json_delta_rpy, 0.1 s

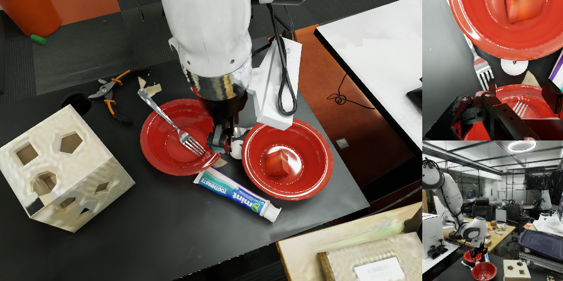R 620 135 79, 0 14 -99, 97 -22 -3, 58. Camera 865 109 534, -45 -2 -89, -2 100 -1

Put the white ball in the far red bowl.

{"arm": {"position": {"x": -0.5, "y": -0.5, "z": -0.4}, "rotation": {"roll": -0.2, "pitch": 0.2, "yaw": -0.3}}}
